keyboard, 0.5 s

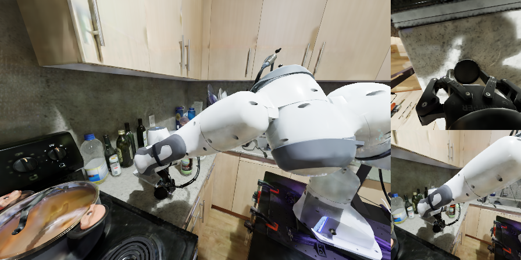R -152 514 494, 0 100 -1, -86 1 50, 87. Camera 523, 1 33 94, 100 -2 0

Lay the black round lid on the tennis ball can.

> r1
